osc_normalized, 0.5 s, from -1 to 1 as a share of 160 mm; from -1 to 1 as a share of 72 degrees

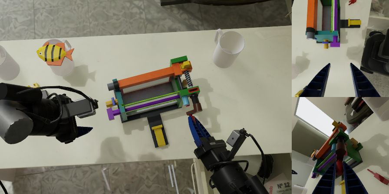R 361 -101 116, 87 47 -16, 18 -61 -77, 16. L 342 201 182, 15 -48 -87, -96 -29 0, 45. Camera 138 31 1125, 28 1 -96, 2 -100 0

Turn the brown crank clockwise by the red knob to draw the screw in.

[0.011, -0.012, 0.163, 0.000, 0.000, 0.000, 0.95, 0.000, 0.000, 0.000, 0.000, 0.000, 0.000, 0.11]
